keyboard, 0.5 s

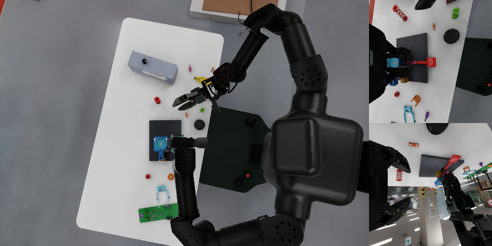R -46 1075 188, -87 28 -41, -32 -95 4, 83. L -51 1127 13, -19 98 0, 2 0 -100, 13. Camera 1193, 1 99 11, 100 -1 0

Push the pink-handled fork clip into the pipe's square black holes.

R> x1 L> a9 r1 x13
